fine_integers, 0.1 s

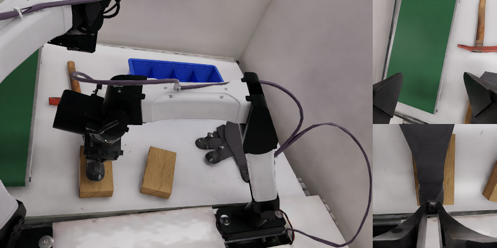R 154 106 119, 48 -3 -88, -6 -100 0, 14. L 324 215 308, 76 32 -57, 19 -94 -27, 87. Camera -267 192 715, 61 -39 -69, -25 -92 30
15427,10575,11860,30293,-916,7817,1426,32359,21515,30799,-25212,-797,-12326,8720

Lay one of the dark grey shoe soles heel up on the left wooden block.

14877,10408,10682,30305,-607,7277,0,32361,21520,30810,-25208,-801,-12330,8720
